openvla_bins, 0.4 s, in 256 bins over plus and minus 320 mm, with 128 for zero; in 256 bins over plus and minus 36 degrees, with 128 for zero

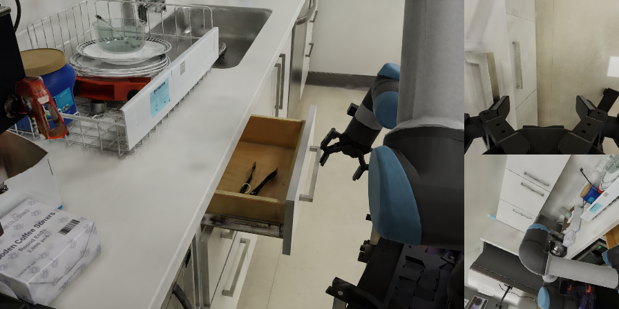R 280 41 1227, -35 79 51, 91 41 -1, 85. Camera 556, 0 -84 -54

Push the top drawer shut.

119 127 130 128 128 128 255
